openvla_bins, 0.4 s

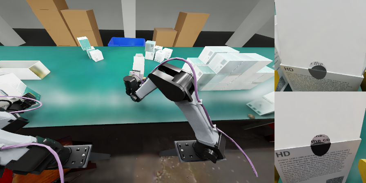R 7 -115 623, 29 -67 69, 96 21 -20, 92. L -700 48 439, -69 -46 56, 72 -51 47, 92. Camera 466, 2 -65 -76

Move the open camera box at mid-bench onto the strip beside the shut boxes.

126 118 136 129 118 115 255 122 119 136 128 138 140 255
